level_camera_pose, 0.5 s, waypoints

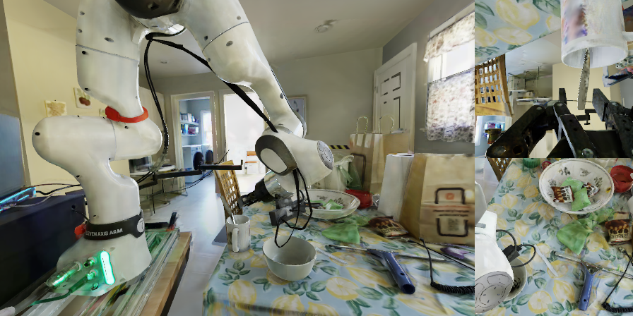R 14 224 649, -53 53 66, -78 0 -63, 37. Camera 377, 0 9 100, 100 5 0
R503556412447553566422500437037

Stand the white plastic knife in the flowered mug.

R531561410476593527421497439037
